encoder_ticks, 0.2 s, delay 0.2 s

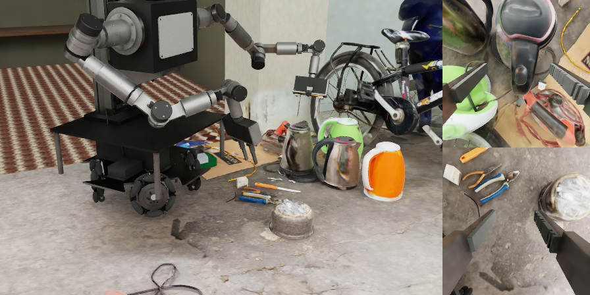R joints 142 -106 -140 -59 35 85 -13, 441 72 235, 15 31 -94, 91 -41 1, 46. L joints -111 -44 85 -58 -61 99 103, 448 654 260, 3 -40 -92, -98 -17 4, 76. Torso joints 78. Base. Camera 1186 -1515 919, -45 82 -34, 88 48 0
3668,841,453,1377,2445,3011,1905,46,780,1542,3011,1389,1352,3176,3222,76,78,0,0,2048

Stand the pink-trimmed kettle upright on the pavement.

3668,841,453,1377,2445,3011,1905,46,794,1551,2975,1418,1346,3174,3296,76,78,0,0,2048
